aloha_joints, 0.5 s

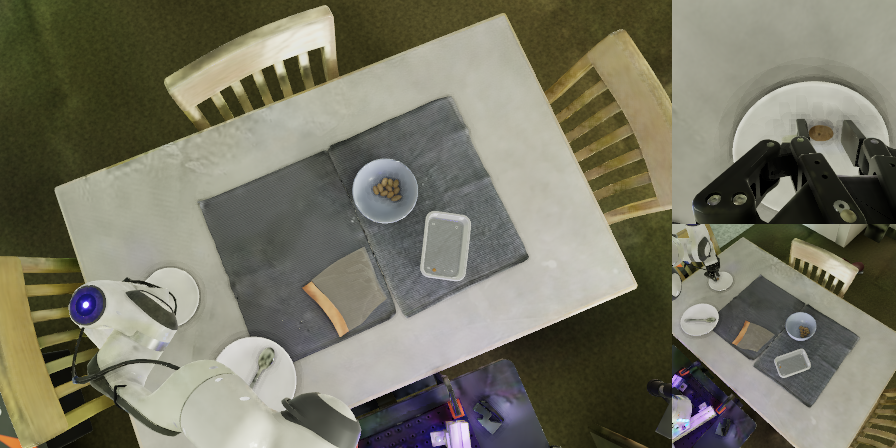R joints 33 55 2 -75 -3 131 103, 608 421 24, 0 0 -100, 93 38 0, 34. Camera 451 32 1294, 13 -5 -99, -38 -93 0
[0.578, 0.961, 0.042, -1.311, -0.049, 2.283, 1.800, 0.39]

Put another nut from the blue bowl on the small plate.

[0.466, 0.757, 0.055, -1.580, -0.018, 2.371, 1.757, 0.38]
